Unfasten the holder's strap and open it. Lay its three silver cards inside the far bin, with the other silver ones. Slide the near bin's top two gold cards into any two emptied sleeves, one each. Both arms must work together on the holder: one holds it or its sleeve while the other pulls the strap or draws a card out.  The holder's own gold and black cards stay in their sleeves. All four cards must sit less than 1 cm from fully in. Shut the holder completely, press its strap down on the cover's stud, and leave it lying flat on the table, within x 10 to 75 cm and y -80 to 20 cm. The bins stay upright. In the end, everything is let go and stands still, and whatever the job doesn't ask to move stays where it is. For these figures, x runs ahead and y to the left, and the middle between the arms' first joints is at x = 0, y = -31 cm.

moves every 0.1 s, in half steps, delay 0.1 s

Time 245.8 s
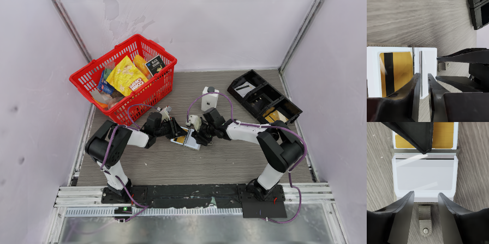C561 R510735356438575522531498595039 L497730364576546546559421482010

R500496497
R500484497
R490482500
R480480503
R480480503
R478486507
R478490504
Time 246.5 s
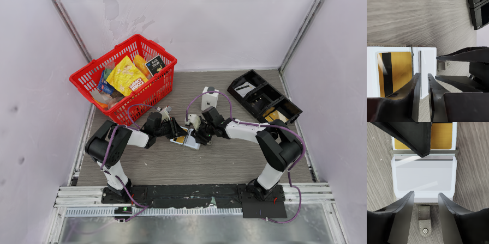C561 R509735356438575521531499595039 L497730364576546546559421482010

R480492503
R486496501
R492502496
R493504498
